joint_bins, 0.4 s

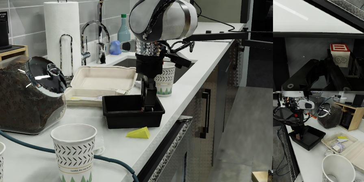R joints -30 13 -16 -129 9 144 -57, 387 391 34, 0 4 -100, -100 -9 0, 31. Camera -614 445 385, 96 -2 -28, -2 -100 0

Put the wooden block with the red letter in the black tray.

128 128 128 128 129 129 127 135
